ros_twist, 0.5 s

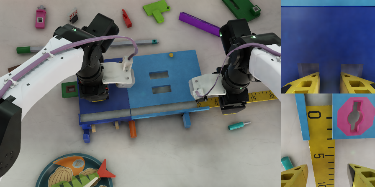R 348 -250 50, 2 1 -100, 99 12 2, 47. L 378 69 41, 5 -10 -99, -99 -13 -4, 21. Camera 3 2 859, 40 -5 -91, -3 -100 4

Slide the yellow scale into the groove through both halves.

right_twist: {linear: {x: 0.008, y: -0.064, z: -0.011}, angular: {x: -0.01, y: 0.00, z: -0.01}}
right_gripper: {position: 0.047}
left_twist: {linear: {x: 0.000, y: 0.000, z: 0.000}, angular: {x: 0.00, y: 0.00, z: 0.00}}
left_gripper: {position: 0.000}
